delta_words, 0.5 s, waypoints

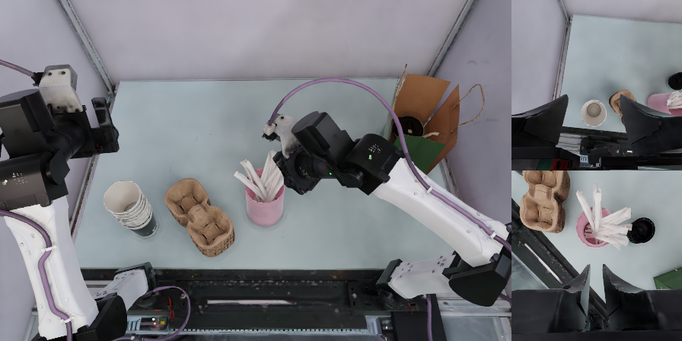R 59 677 375, -51 75 42, 63 -1 78, 19. L -340 552 413, -8 52 85, 100 0 9, 83. Camera 957, -2 86 50, 100 3 0

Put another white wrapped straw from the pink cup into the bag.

R right 33 down 76 away 54 tipnear 7 ccw 25 tipleft 21 open 1 L right 0 tipaway 0 open 1
